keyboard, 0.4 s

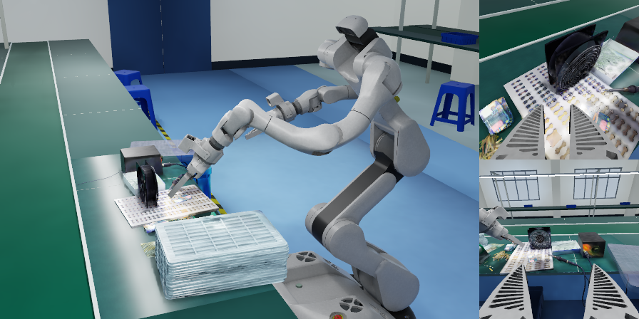R 10 638 2067, -88 32 -34, -35 3 94, 119. L -232 751 1732, -62 77 14, 22 0 97, 47. Camera 833, 0 34 94, 100 0 0

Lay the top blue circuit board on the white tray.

L> a14 r4 s45 q12 j2 z17
